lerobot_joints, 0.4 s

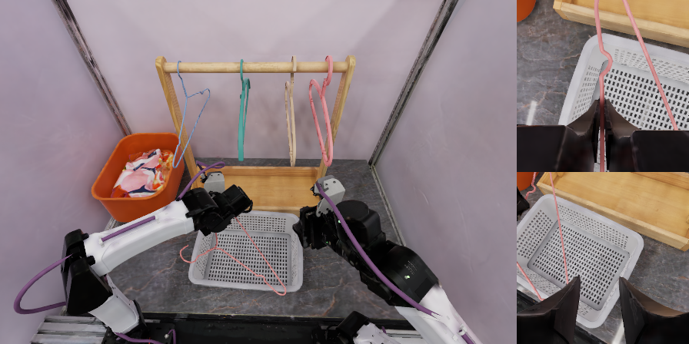R joints 37 47 68 -47 8 11, 205 -158 318, 78 46 -43, 46 -88 -11, 41. L joints -52 95 87 -66 -45 -58, 288 100 202, 68 27 -68, 27 -96 -11, 5. Camera -116 -66 849, 68 4 -73, 4 -100 -2
{"right_j1.pos": 37.3, "right_j2.pos": 47.4, "right_j3.pos": 68.1, "right_j4.pos": -47.2, "right_j5.pos": 7.5, "right_j6.pos": 10.8, "right_grip.pos": 48, "left_j1.pos": -52.1, "left_j2.pos": 94.5, "left_j3.pos": 87.4, "left_j4.pos": -65.7, "left_j5.pos": -45.4, "left_j6.pos": -57.9, "left_grip.pos": 5}

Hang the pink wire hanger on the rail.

{"right_j1.pos": 61.6, "right_j2.pos": 52.7, "right_j3.pos": 70.9, "right_j4.pos": -51.9, "right_j5.pos": 32.3, "right_j6.pos": 21.9, "right_grip.pos": 48, "left_j1.pos": -46.4, "left_j2.pos": 91.2, "left_j3.pos": 91.4, "left_j4.pos": -68.6, "left_j5.pos": -37.1, "left_j6.pos": -32.9, "left_grip.pos": 0}
